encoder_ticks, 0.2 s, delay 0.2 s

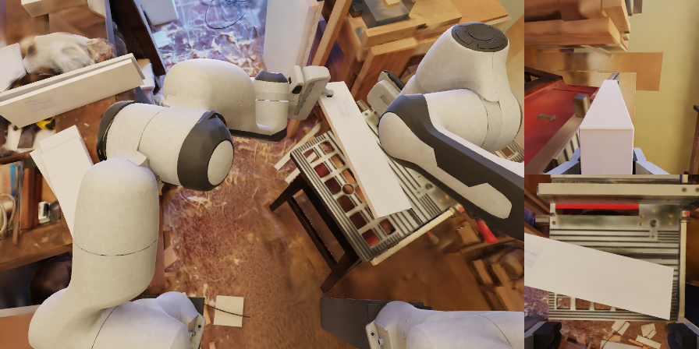R joints 7 -22 5 -146 2 123 113, 400 -215 265, -1 -1 -100, -84 -55 1, 77. L joints -13 51 -14 -90 -99 129 93, 641 -114 83, 16 -96 -25, 10 -23 97, 15. Camera 72 62 852, 37 2 -93, 4 -100 0
2130,1795,2110,391,2074,3450,3330,77,1902,2624,1886,1029,921,3521,3107,15

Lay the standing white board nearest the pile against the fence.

2130,1795,2110,391,2074,3450,3330,78,1838,2753,1836,1193,692,3660,3213,0
